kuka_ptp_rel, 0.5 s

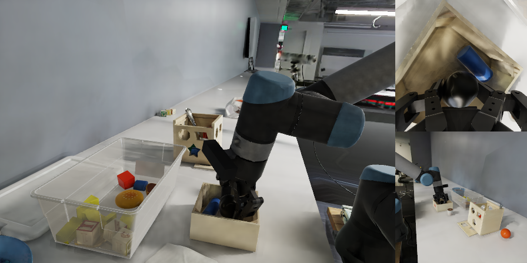R joints -175 -105 140 -133 -102 -35, 337 111 40, 15 -20 -97, 61 -75 25, 47. Camera 302 620 361, 23 -93 -29, -96 -26 7

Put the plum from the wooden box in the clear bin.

PTP_REL {A1 -2.37, A2 9.25, A3 -23.15, A4 18.89, A5 6.26, A6 16.49}
GRIP(7.2)
